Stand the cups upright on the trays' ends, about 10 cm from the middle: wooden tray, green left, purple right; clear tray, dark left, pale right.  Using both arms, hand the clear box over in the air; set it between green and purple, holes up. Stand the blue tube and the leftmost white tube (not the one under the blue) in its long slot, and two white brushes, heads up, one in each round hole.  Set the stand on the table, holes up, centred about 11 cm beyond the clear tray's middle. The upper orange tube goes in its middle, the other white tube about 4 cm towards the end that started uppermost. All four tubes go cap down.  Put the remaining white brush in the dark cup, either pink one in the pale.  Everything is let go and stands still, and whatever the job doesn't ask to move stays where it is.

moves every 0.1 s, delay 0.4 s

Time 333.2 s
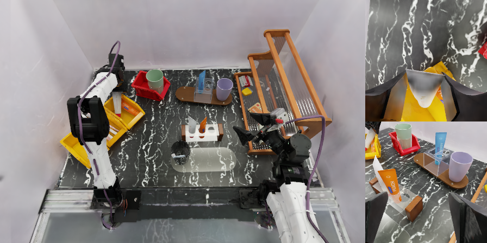C560 R555657342440495580580500560090 L411692407462576552592528526044

L512475504
L514471501
L515473496
L518475493
L518474491496500501490
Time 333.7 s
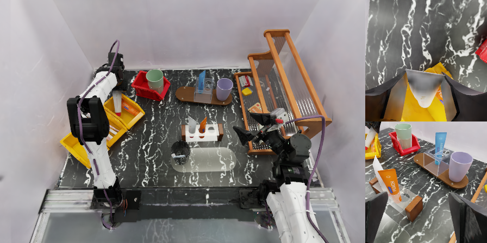C560 R555657342440495580580500560090 L411688410464575555593526525044

L515473489496499501490
L520469485498501499490
L526466480500504498490
L534468476502508496490
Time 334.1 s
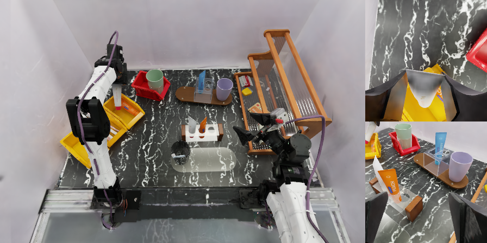C560 R555657342440495580580500560090 L415679412465574558594526524044

L541463474506511495490
L545457474510513493490
L534462480510510495490
L535464486511511494490
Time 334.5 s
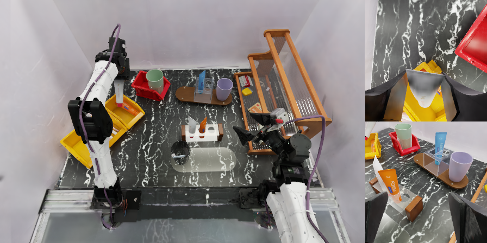C560 R555657342440495580580500560090 L421674410468576557595525520044

L536469488510512494490
L542472484510514493490
L535473486509512495490
L537468487511512494490
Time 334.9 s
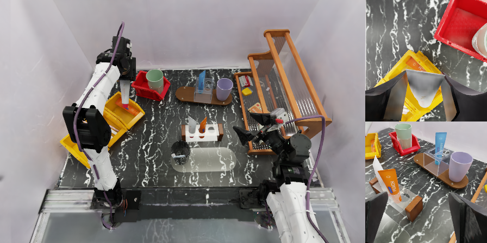C560 R555657342440495580580500560090 L433664404480572566598518510044

L538465488512513494490
L542466486512514493490
L534472487510512495490
L536470489511513494490
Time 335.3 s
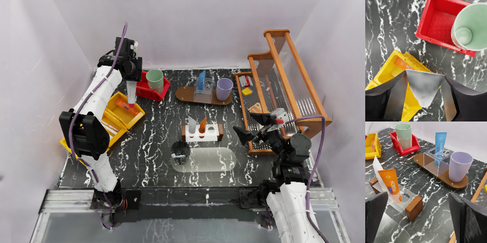C560 R555657342440495580580500560090 L442660401490570571599513501044

L538470490512513494490
L542470490512514493490
L549468490514517492490
L551467492515518491490
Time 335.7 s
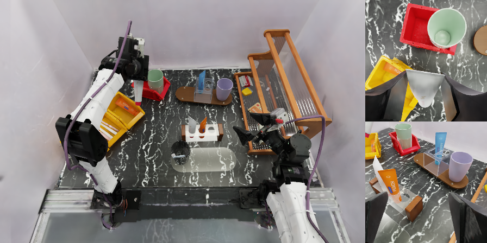C560 R555657342440495580580500560090 L452654398502565576599508491044

L547468494515517492490
L548468497515517491490
L551468498516517491490
L548470498515516491490
